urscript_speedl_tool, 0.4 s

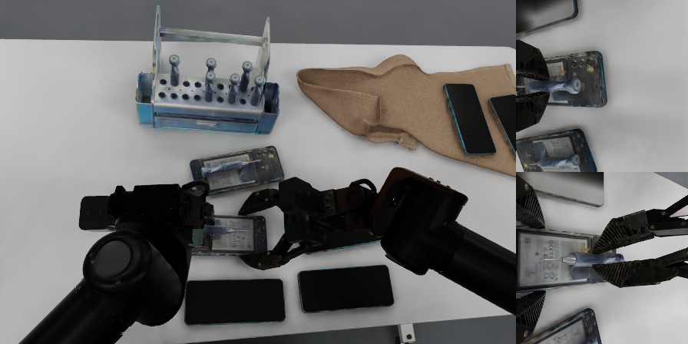R 102 887 258, -71 71 -2, -3 0 100, 74. L 48 842 255, 36 92 18, 0 -19 98, 13. Camera 889, 14 91 39, 99 -15 0

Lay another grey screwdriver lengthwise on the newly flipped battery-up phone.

speedl(in_tool([0.000, 0.000, 0.000, 0.00, 0.00, 0.00]), a=5) # right
rq_move(106) # right
speedl(in_tool([0.004, -0.001, 0.009, 0.03, -0.02, -0.07]), a=5) # left
rq_move(255) # left
